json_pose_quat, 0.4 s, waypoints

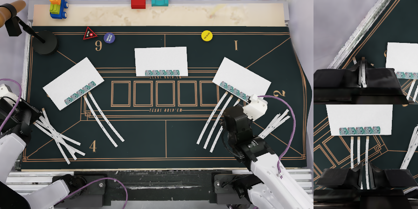R 255 -279 42, 57 -33 -75, -55 -83 -5, 21. L 287 504 20, 48 39 -78, 63 -78 0, 8. Camera 209 17 813, 12 -1 -99, -1 -100 1
{"right": {"position": [0.255, -0.279, 0.042], "rotation": [0.078, 0.894, -0.278, 0.344], "gripper": 0.021}, "left": {"position": [0.287, 0.504, 0.020], "rotation": [0.110, -0.890, -0.316, -0.310], "gripper": 0.008}}

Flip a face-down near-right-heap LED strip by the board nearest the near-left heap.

{"right": {"position": [0.255, -0.341, 0.058], "rotation": [0.095, 0.889, -0.305, 0.329], "gripper": 0.060}, "left": {"position": [0.299, 0.500, 0.059], "rotation": [0.113, -0.887, -0.315, -0.319], "gripper": 0.000}}
